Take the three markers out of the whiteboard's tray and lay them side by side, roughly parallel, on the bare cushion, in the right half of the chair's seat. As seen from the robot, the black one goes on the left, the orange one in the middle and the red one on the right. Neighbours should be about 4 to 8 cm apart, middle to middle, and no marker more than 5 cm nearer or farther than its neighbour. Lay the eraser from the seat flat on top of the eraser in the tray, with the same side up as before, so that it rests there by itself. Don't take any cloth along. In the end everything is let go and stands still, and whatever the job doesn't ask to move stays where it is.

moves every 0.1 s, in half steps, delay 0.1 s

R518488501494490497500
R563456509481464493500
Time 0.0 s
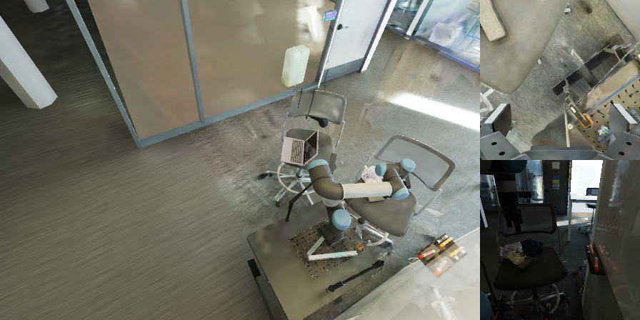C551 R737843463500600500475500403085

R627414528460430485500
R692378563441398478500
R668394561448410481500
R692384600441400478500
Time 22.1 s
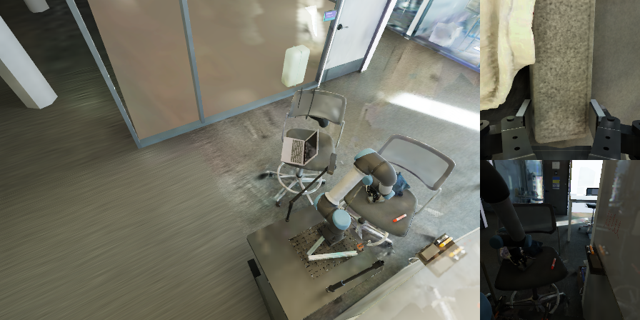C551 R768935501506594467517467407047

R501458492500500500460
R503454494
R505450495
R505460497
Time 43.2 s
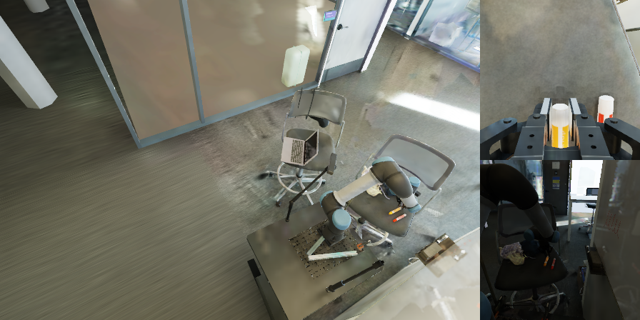C551 R818932481512598483540480411015

R502526498
R500524498
R500522498
R500518498
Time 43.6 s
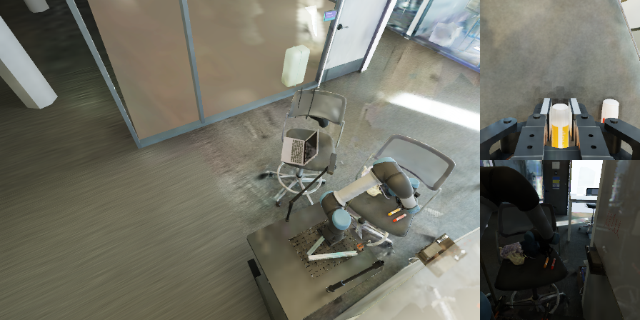C551 R819934481512598483540480411015

R500514498
R500512498
R500510500500500500515
R500506500500500500515
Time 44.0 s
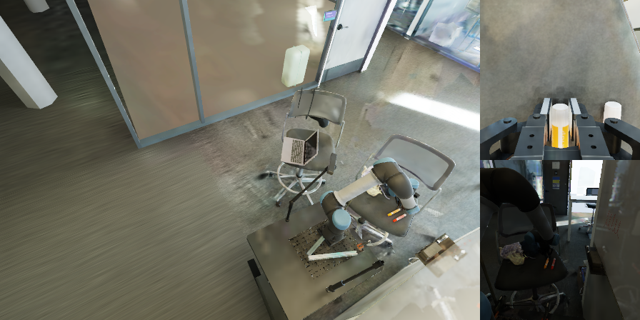C551 R819936481512598483540479411015

R500504500500500500515
R500502500500500500515
R500500500500500500507
R498496502
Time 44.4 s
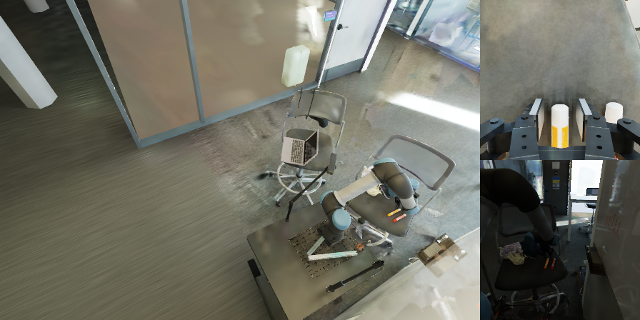C551 R819936481512598483540479411030

R498488502
R497482504
R495474505500500500510
R495468507500500500510
R495462507500500500510
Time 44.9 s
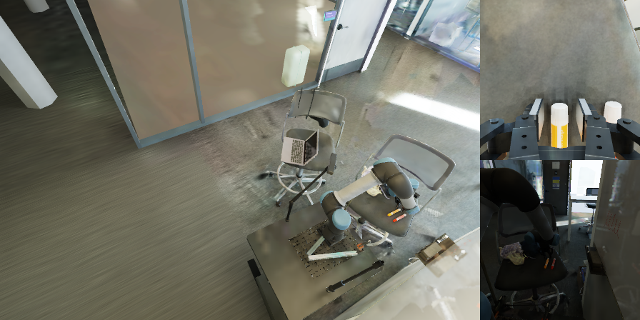C551 R819935481512598483540480410030

R494458509500500500510
R494464509
R495472507
R497480508
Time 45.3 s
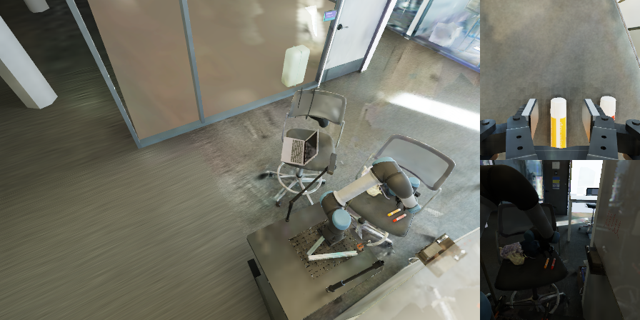C551 R818931481512598483540480410040

R497486506
R497488506
R499490506
R499492506
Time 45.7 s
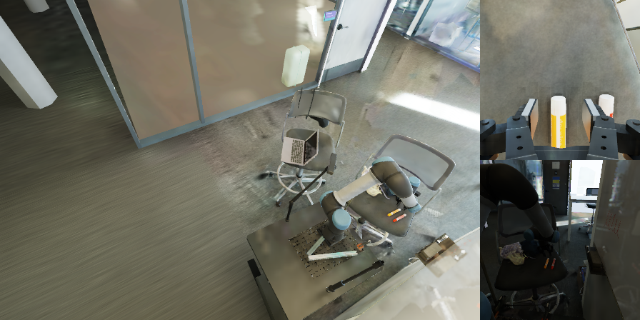C551 R818930482512598483540480410040

R497494504
R500496502
hold
hold
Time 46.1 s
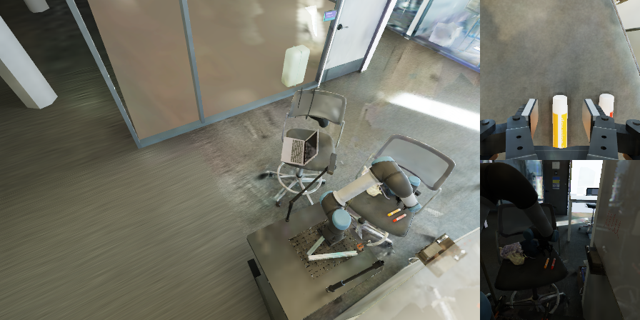C551 R818929482512598483540480411040

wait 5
R513494482
R548468435
R592428366500498502500
R634382283499496504500
R616394307
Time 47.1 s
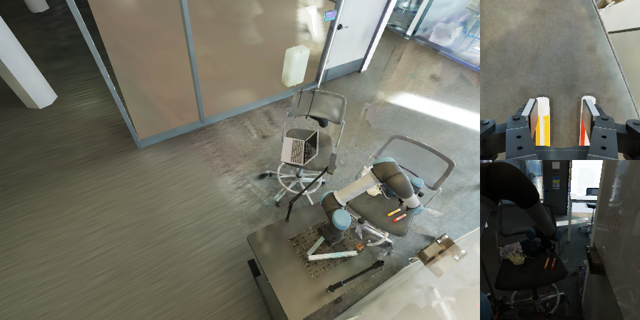C551 R824925473511598483540480411040

R625362252499496504500
R589394308
R590368260502496502500
R564398314
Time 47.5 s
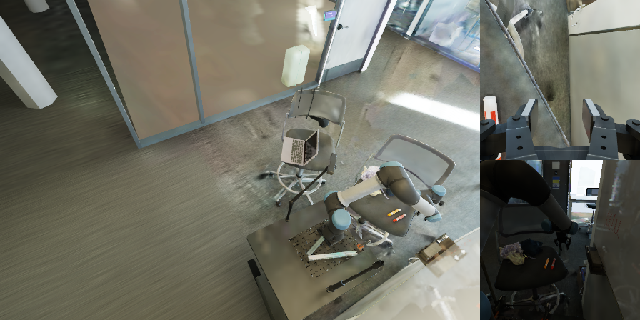C551 R838911447510598483542480412040

R558378277502496502500
R547374271
R533398317
R522412348
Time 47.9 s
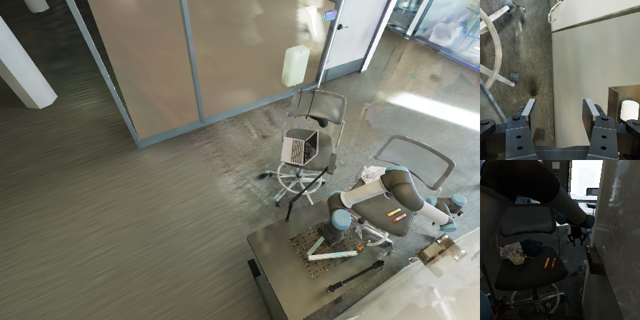C551 R845897421509598483544481412040

R513442401
R506462440
R504476466
R503486482
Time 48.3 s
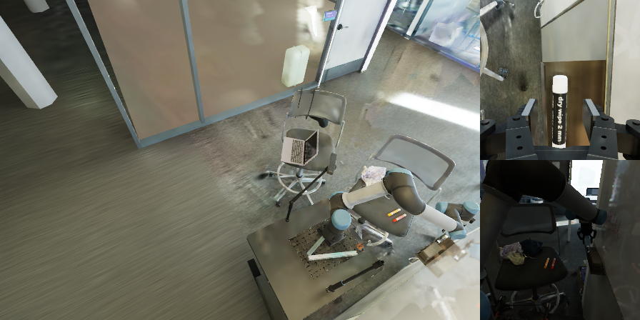C551 R846891410509598483544481412040

R502490490
R503492494
R503494496
R502494498
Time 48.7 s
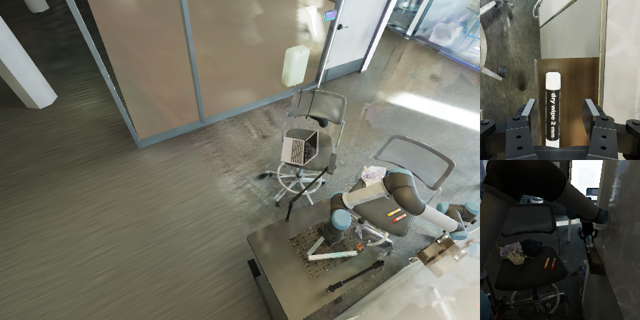C551 R846890409509598483544481412040

hold
hold
hold
hold
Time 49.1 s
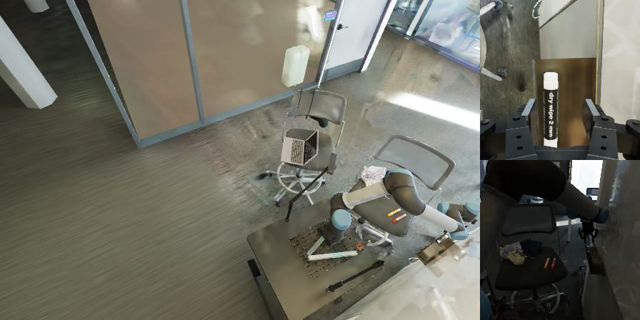C551 R847890408509598484544481412040

hold
R500514500500498502487
R500524498500500500487
R501534496500500500487
R503544496
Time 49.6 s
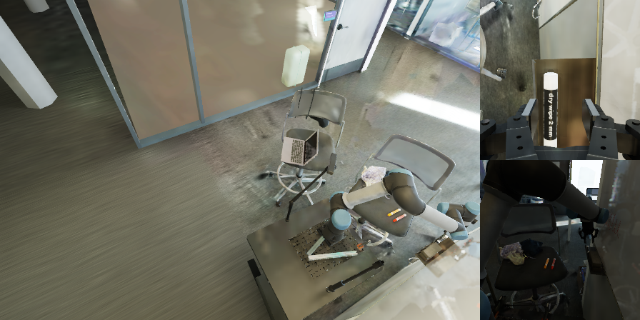C551 R847890408510598483544481412027

R501544496
R499540496
R498536498
R498534498
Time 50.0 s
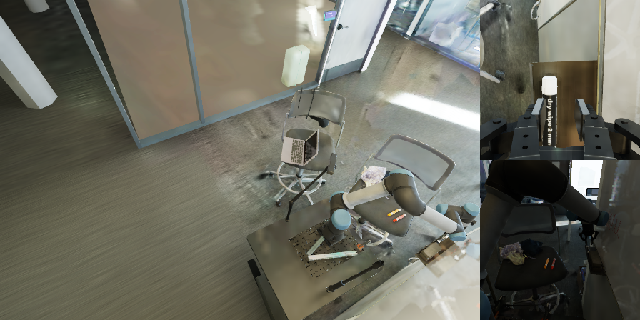C551 R847893408510598483544481412027

R498532498
R496530497
R496528497
R496526499
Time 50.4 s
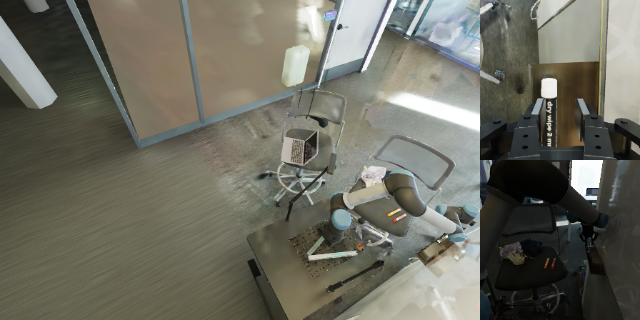C551 R848895407510598483544481412027

R496524499
R496522499
R496520499
R496518499
